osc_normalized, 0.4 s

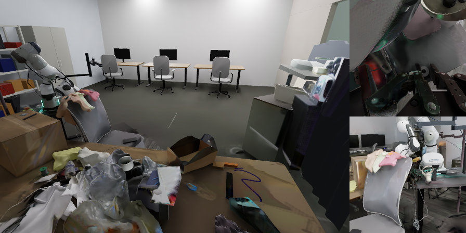R 174 230 146, -49 22 -84, 41 91 0, 19. Camera 2252 -27 867, -73 55 -41, 60 80 0

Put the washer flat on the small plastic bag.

[0.045, -0.055, 0.118, -0.038, -0.029, 0.030, 1.00]
